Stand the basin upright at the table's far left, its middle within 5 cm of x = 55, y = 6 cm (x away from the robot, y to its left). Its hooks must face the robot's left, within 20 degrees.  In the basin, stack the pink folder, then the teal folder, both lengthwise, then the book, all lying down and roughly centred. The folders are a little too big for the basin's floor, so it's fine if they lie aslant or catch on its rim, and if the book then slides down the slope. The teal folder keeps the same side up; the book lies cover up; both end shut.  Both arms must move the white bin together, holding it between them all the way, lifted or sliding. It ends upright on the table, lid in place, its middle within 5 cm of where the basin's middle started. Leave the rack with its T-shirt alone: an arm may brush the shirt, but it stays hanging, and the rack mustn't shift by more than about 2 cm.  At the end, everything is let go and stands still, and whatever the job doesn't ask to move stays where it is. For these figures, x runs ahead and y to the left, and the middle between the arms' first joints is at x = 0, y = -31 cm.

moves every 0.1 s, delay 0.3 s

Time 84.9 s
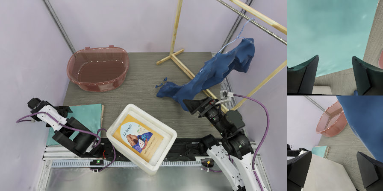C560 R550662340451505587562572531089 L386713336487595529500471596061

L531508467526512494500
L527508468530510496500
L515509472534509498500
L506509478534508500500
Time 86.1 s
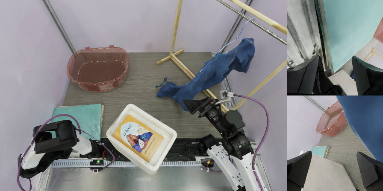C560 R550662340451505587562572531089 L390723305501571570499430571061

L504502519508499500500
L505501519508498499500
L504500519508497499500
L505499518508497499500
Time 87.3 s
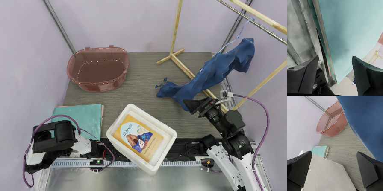C560 R550662340451505587562572531089 L389730309499571571503429571061

L506494512508498498500
L504495509506499499500
L503495506504499499500
L502497503
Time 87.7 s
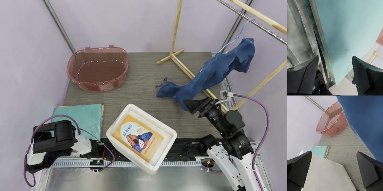C560 R550662340451505587562572531089 L389730310499569572502428569061

L502498501
L502498501
L502498501
L502498501
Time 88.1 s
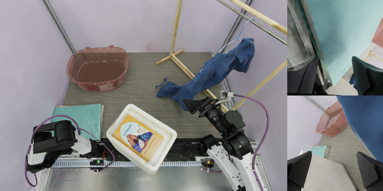C560 R550662340451505587562572531089 L390729312498566575500425566061

L501499501
hold
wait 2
L500501502
L500503503
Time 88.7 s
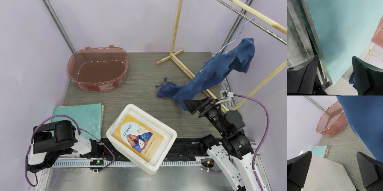C560 R550662340451505587562572531089 L390729312499565576500424565061

L499503504
L498504504
L497505501
L496505499
L495506497498499502500
L495507497498499502500
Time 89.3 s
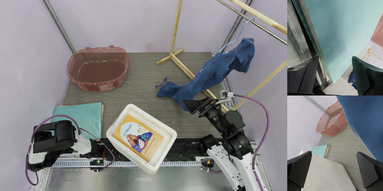C560 R550662340451505587562572531089 L391729314500564577499423564061

L495509498498499502500
L495510499498499502500
L495509499498500502500
L495508498498500502500
L495507498498500502500
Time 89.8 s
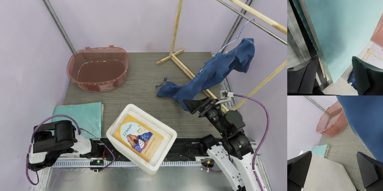C560 R550662340451505587562572531089 L391729314500564577499423564061

L495507498498500502500
L495507497498500502500
L495507497498500502500
L496506497
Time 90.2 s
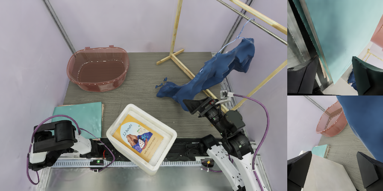C560 R550662340451505587562572531089 L391729314500564577499423564061

L498504498
L500502498
hold
hold
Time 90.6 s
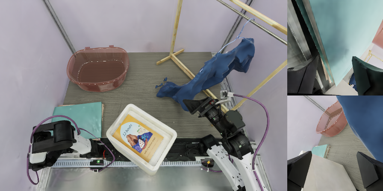C560 R550662340451505587562572531089 L390731314498565576500424565061

hold
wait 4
L501501500
L501502501
L501502502501500499500
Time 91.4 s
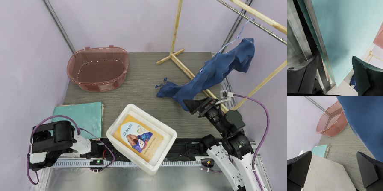C560 R550662340451505587562572531089 L390731314498565576501424565061

L500503503502500500500
L499503503503500500500
L498503504504500501500
L497501505505500502500
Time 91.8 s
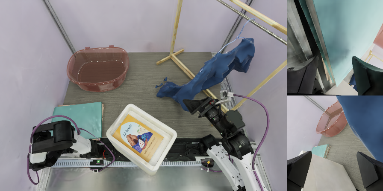C560 R550662340451505587562572531089 L390731314499565576500424565061

L496500506505500503500
L496500505504500504500
L495500504504500504500
L495500503503500504500
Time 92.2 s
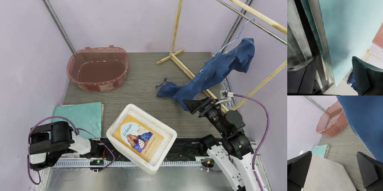C560 R550662340451505587562572531089 L391732315500563577497423563061

L494500503503500504500
L494500502503501504500
L495500502502501504500
L496499502502501503500
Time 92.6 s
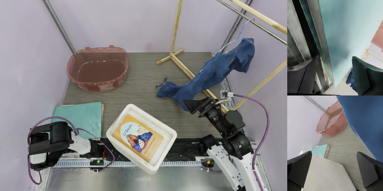C560 R550662340451505587562572531089 L392732315500562578497422562061

L497499501
L498499500
hold
hold
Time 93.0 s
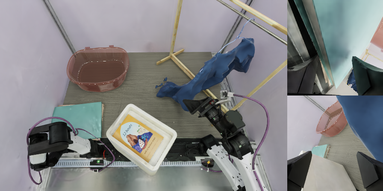C560 R550662340451505587562572531089 L391732316499561580499420561061

hold
L499499500500499500460
L499499500500499500460
L500497502501499499460
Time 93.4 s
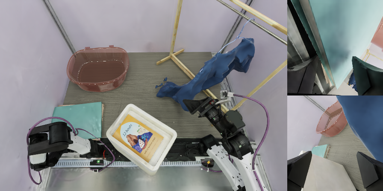C560 R550662340451505587562572531089 L390732316499560580501420560061

L500496502501499499460
L500496502501498499460
L500496502
L499496502
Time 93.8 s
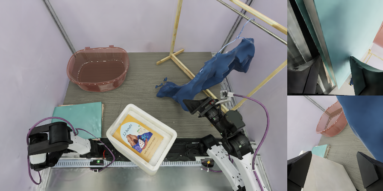C560 R550662340451505587562572531089 L390733315499562579502421562052

L500497502
L500497502
L500497502
L500497502
L500497502
L500497502
L500495501
L500494501502499499490
L500492501
L500490501
L500486501
L500482501
L500479501
L500477502
L500482501502498500460
L499488500501499500460
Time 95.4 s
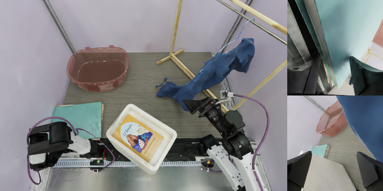C560 R550662340451505587562572531089 L390732315499561579501421561051

L499491500500499499460
L499493499500499500460
L499493499
L499494499
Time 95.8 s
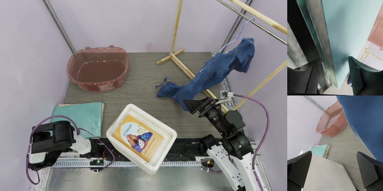C560 R550662340451505587562572531089 L390728316499560580501420560047

L499494499
L499496499
L499498499
hold
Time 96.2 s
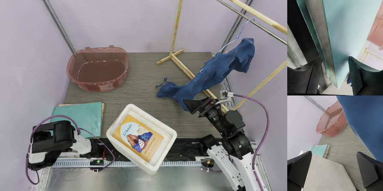C560 R550662340451505587562572531089 L391727316499560580501420560046

hold
hold
L499486503498500500490
L499471506
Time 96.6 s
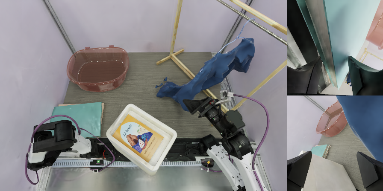C560 R550662340451505587562572531089 L391726316499560580501420560046

L499454512496500500490
L500445518496500499490
L503443525495500497460
L505445530493499495460
L505449535489498494461
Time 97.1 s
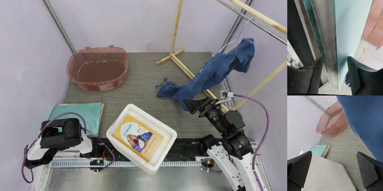C560 R550662340451505587562572531089 L389718317496562578502422562042

L504451538485497493462
L502455540482495493463
L498457541481493493464
L495463539481491494464
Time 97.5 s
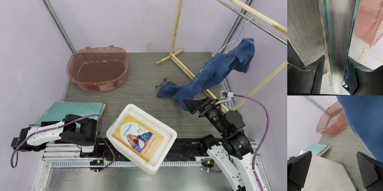C560 R550662340451505587562572531089 L389702325497567574507426567037

L492467539482489495490
L489474537482489496490
L488477538484490498490
L488482536485491499490
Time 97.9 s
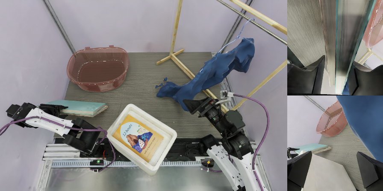C560 R550662340451505587562572531089 L392686339501581558509442581035

L488486535486491501490
L488490532487492502490
L489493530488493503490
L489497528489494503490
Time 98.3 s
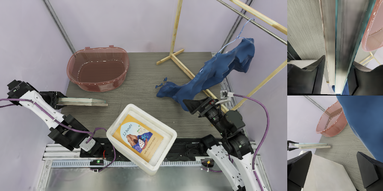C560 R550662340451505587562572531089 L391679349503591541505459591035

L489501525490494503490
L490503520492495503490
L490505517493495503490
L491507515494496503490
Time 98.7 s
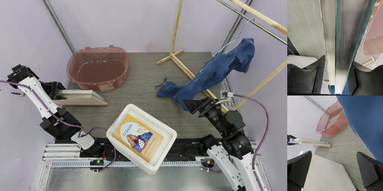C560 R550662340451505587562572531089 L390677358503596529503471596035

L491508514494496503490
L491508512495497504490
L490509511495497504490
L490510511495497504490
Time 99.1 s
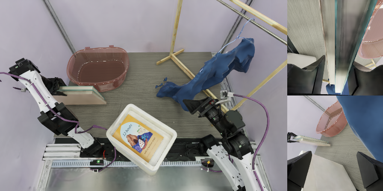C560 R550662340451505587562572531089 L390677362503597523502477597035

L490510512495497504490
L491509511497497503490
L491507509498497503490
L491506507499497504490
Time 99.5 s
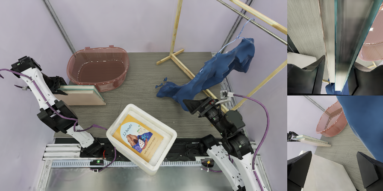C560 R550662340451505587562572531089 L390678364503598519502481598035

L491505507499497504490
L491506507499498504490
L491506507499498504490
L491505507499498503490
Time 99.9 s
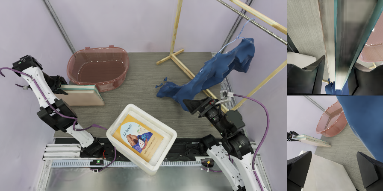C560 R550662340451505587562572531089 L390679364503598517502483598035

L492505507499498503490
L492505506499499503490
L492505504500499503490
L492505503
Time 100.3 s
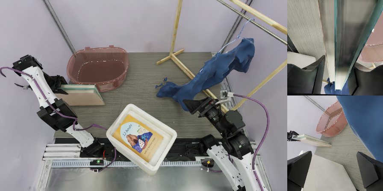C560 R550662340451505587562572531089 L390679365502599517501483599035

L493505503
L493511506499500503509
L494517508498500503500
L495522510497500502500
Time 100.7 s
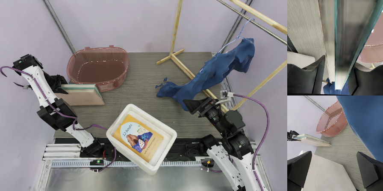C560 R550662340451505587562572531089 L390679365502599517500483599035

L497525511497500501500
L501520508497501500500
L505516504497502499500
L508514502497502498500
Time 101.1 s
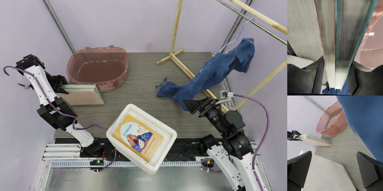C560 R550662340451505587562572531089 L388683368499599515499485599036

L508514499496502497500
L508516498495502496509
L509516498495502496500
L509519499494502495500
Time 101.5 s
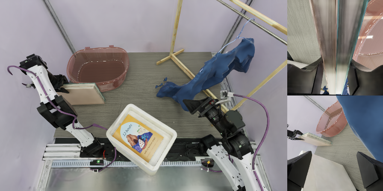C560 R550662340451505587562572531089 L387685371496599515499485599036

L510518499494502495500
L511514497495502495500
L511510495496502495500
L511507493496502495500
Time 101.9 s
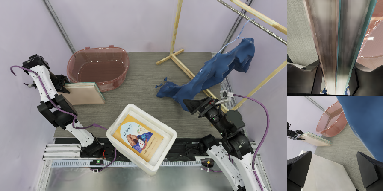C560 R550662340451505587562572531089 L387689372495599514499486599037

L511505493496502495500
L511505493496502495500
L511505493496502494500
L511505493497502494500
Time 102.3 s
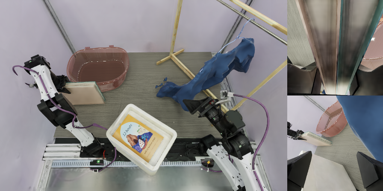C560 R550662340451505587562572531089 L386691373495599513499487599037

L511504493497502495500
L510501494498502496500
L507496495499502497500
L507496495499502497500
L506496496
L506496496
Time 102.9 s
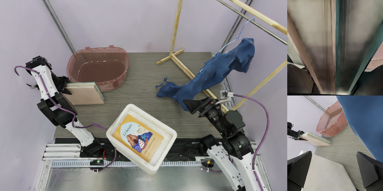C560 R550662340451505587562572531089 L387693372497599510499490599036

L506496497500502498490
L506496497
L505497497
L505497498
L505497499
L505497499
L504497499
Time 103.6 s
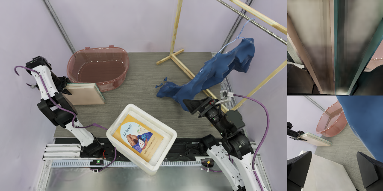C560 R550662340451505587562572531089 L387693372497599510500490600036

L504497499
L504497499
L504497499
L504497500
L503498500
L502498501
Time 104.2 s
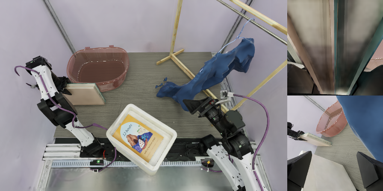C560 R550662340451505587562572531089 L388693372497600509502491600035

L501498501
L500499502
L499499502
L499499502
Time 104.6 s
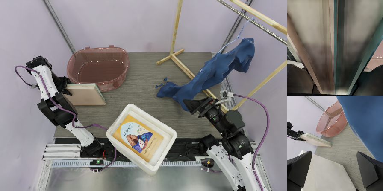C560 R550662340451505587562572531089 L389692371498600509502491600035

L498488493509498500490
L498476484517498500490
L502463475523499500490
L501452473527499503490
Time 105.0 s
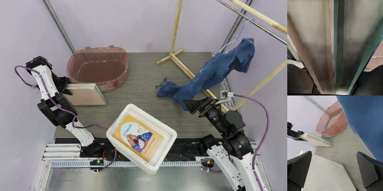C560 R550662340451505587562572531089 L389692371499600509501491600035

L499446476529500509490
L499445481531500511490
L504447484530500511490
L509450487529500511490
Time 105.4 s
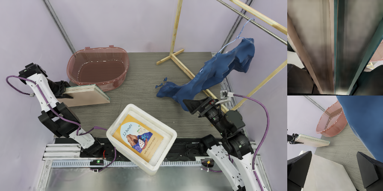C560 R550662340451505587562572531089 L395683361507597524495476597035

L516453494528500511490
L521454499529499511490
L516462507525498510490
L507469513521497509490
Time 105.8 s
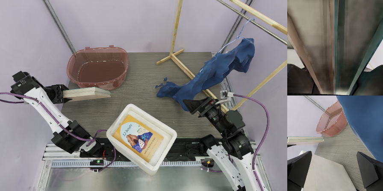C560 R550662340451505587562572531089 L402669351503588547492454588035

L496476519517497509490
L489480524514497509490
L485481525514497510490
L482479525515496512490
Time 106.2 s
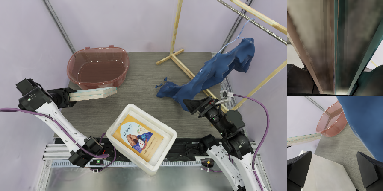C560 R550662340451505587562572531089 L414660345502580560492440580035

L481478524516496514490
L480477524516496514490
L480476525516496515490
L477477526515496515490
